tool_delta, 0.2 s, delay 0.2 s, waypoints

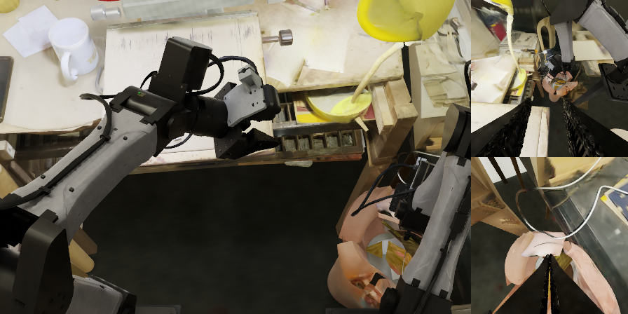R 398 1067 439, 29 82 49, 91 -9 -40, 3. L 39 663 394, 83 54 13, 13 3 -99, 49. Camera 854, -2 89 46, 100 2 0

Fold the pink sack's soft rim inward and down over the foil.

R468571482463473476501 L500500500500500500501
